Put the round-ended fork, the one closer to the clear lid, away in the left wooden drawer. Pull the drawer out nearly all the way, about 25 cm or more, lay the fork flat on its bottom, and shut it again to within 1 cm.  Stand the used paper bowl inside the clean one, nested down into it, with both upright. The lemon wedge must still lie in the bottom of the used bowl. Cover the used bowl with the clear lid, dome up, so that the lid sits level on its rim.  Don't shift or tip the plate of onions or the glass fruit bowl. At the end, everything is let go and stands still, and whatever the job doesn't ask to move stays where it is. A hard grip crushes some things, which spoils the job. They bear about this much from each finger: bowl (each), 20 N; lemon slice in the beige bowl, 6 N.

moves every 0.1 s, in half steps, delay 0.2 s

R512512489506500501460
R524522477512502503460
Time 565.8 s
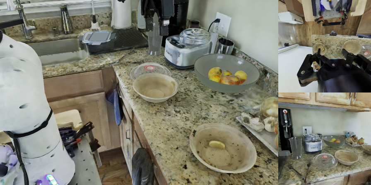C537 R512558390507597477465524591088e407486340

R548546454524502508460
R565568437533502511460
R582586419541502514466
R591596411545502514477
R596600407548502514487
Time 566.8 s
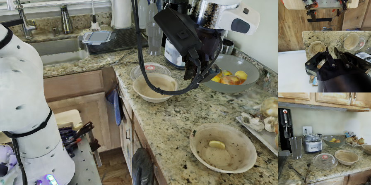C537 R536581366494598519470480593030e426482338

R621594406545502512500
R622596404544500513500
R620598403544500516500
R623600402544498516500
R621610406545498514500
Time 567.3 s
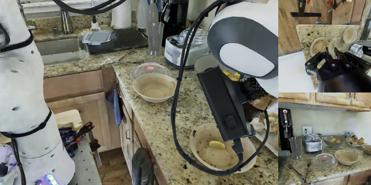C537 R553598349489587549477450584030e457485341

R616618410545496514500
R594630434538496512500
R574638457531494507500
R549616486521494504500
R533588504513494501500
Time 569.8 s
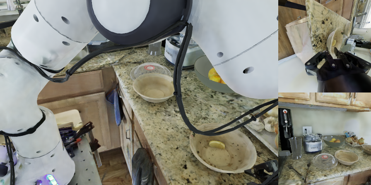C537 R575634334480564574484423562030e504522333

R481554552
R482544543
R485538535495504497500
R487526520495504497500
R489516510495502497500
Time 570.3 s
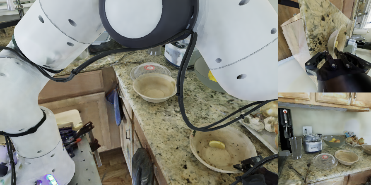C537 R573643344479563575484423561030e506524336

R492510502495502497481
R494506501495502497481
R494506501494502499485
R494506501494502499495
R493504503
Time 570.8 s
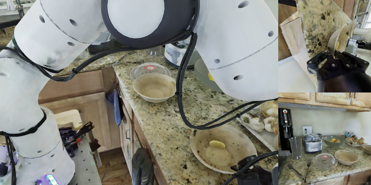C537 R573645345480563575484423561014e506524337

R493498503
R494494501
R496492500
R498494496
R499498497
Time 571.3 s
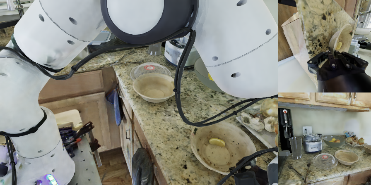C537 R572646346481565573484424563012e505523338

hold
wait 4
R500482500504500500500
R500466500508500503500
R499438502511500502500
R500414504512500503500
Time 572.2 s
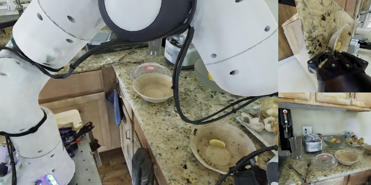C537 R572645346481565573484424563012e504521338

R499396506510500504500
R495390508507502504500
R490406508503502507500
R483424508500502507500
R482452505499500509500
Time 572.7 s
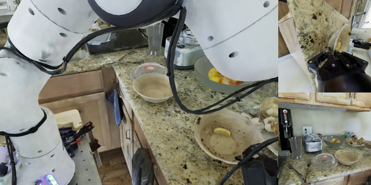C537 R573631347482562576482422560012e501516338

R481474504499500509500
R483488504501500510500
R485494505501500510500
R486494503499500509500
R489494503499500509500
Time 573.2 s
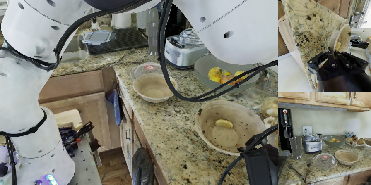C537 R573624347483562576482422559012e498511338

R492494502500500507500
R496494502
R499494502
R502496501
R503498499
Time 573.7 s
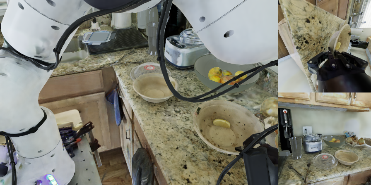C537 R571624348481562576484421560012e497511338

R504498498
R502500497
R502500497
R502500497
hold
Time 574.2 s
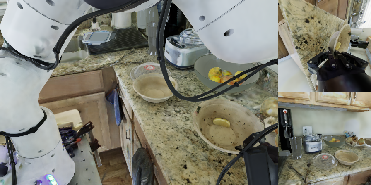C537 R571623348480561576485421560012e497511338

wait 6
R492502516
R482502533497500501500
R460502567
R442502596494502499500
R427504620490502496500
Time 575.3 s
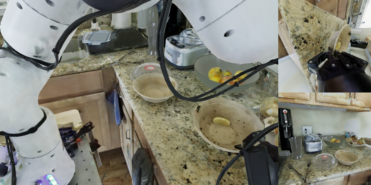C537 R570623350480561577484420559012e496510339

R418500635490504496500
R413498639490506496500
R410496637490510496500
R410496632490510496500
R410496628492510495500
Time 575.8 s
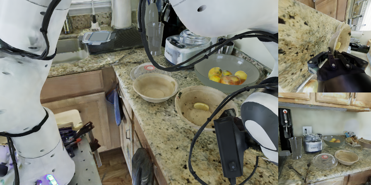C537 R559624372477563574483422560012e489502346

R410498625492510495500
R411498623492510495500
R412500622490510496500
R413500620490510496500
R416500619490510496500
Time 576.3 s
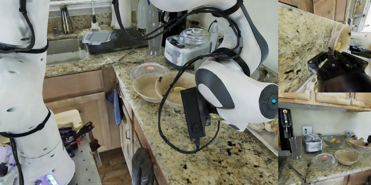C537 R544624398478566572482425563012e477493353

R417500618490510496500
R421500607490510496500
R428500596490510496500
R445502569493510496500
R460502546493510496500
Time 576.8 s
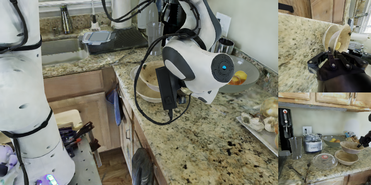C537 R529623424479568570481427566012e468489359

R478504517495510497500
R489504498497510498500
R496504491497508498500
R497504489497508498500
R497504489497508498500
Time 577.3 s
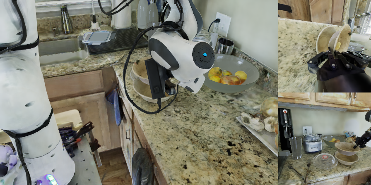C537 R523623433480570569481428567012e464488361

R497504489497508498500
R496502491497506498500
R496500495
hold
hold
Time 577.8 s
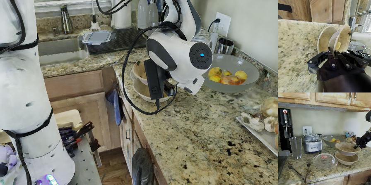C537 R523624432482571568482429569012e463488361

hold
hold
hold
hold
hold
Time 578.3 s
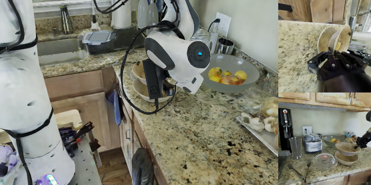C537 R523624432483571568482430569012e462488361

hold
R502520501
R503538499
R503554499
R504566500
R506566501
R510562504
R512546507
R514530508502496497500
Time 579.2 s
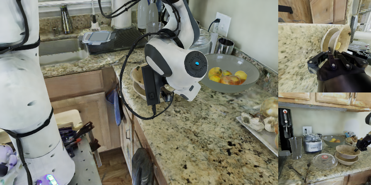C537 R521631431483571568485430570012e466490363

R514518508503496495506
R514512508503496495506
R512510507503496495500
R510510506503496495500
R508510505
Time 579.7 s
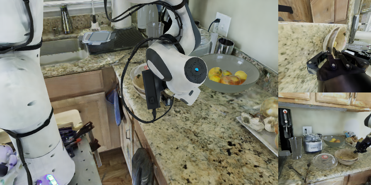C537 R522634431483571568485430570018e469492365

R505508503
R503506502
hold
hold
hold
